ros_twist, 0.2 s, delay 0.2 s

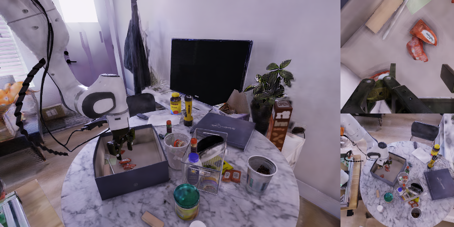R 434 106 94, -2 1 -100, 97 24 -2, 67. Camera 140 -434 571, 67 59 -45, 65 -76 -4

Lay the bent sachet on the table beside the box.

twist: {linear: {x: -0.001, y: 0.000, z: -0.003}, angular: {x: 0.00, y: 0.00, z: 0.00}}
gripper: {position: 0.068}
